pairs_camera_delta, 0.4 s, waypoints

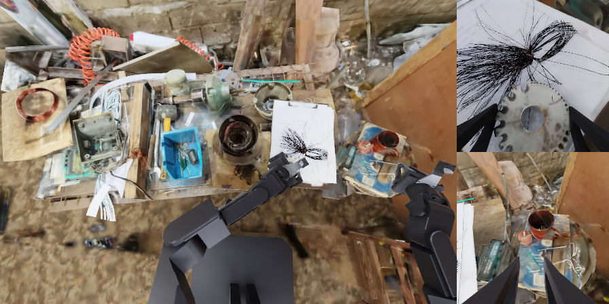R 558 52 652, 26 -61 75, 95 30 -8, 27. L 238 48 789, 58 -32 75, 56 82 -8, 81. Camera 885, 0 -25 -97

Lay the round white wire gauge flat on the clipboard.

R: position x=+0 y=+0 z=+0 rotation rx=+0.0 ry=-0.1 rz=+0.0 grip=+1 | L: position x=+5 y=+6 z=+4 rotation rx=-0.6 ry=-0.2 rz=+0.3 grip=-40
